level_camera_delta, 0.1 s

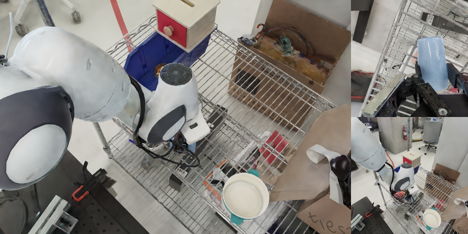R 34 895 413, 10 100 -1, 26 -1 96, 45. Camera 925, 0 87 49, 100 0 0

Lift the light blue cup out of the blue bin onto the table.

R495504503502505503460
